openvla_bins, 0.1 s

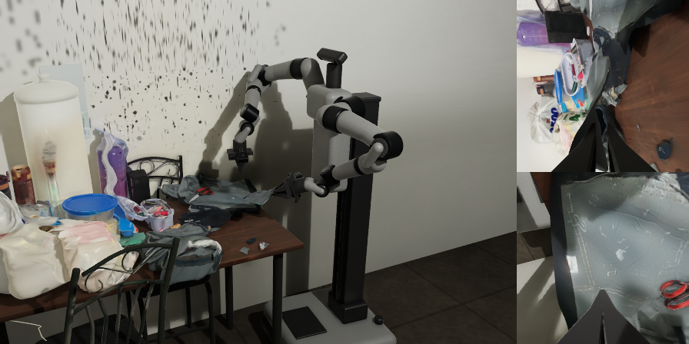R -76 -3 2069, 0 94 34, -99 6 -16, 0. L 57 79 1884, -91 25 34, 35 90 27, 9. Camera 867, 0 -94 -34

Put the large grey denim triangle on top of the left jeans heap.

128 128 128 128 128 128 0 111 132 110 127 124 127 7
